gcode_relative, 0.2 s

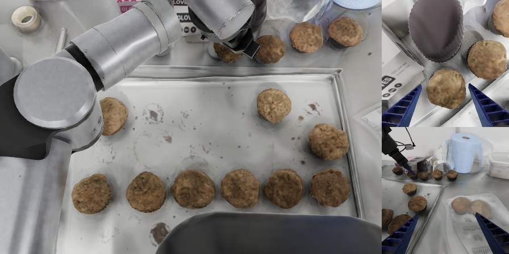R 237 -421 165, 89 35 -29, 36 -93 -4, 103. L 556 -51 54, 35 -24 -91, -58 -81 0, 85. Camera 136 27 698, 32 1 -95, 3 -100 0

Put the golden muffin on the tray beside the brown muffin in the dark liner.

T2 G91 G1 X0.4 Y-0.1 Z-10.1 A-0.1 B0.1 C0.1 S80.1
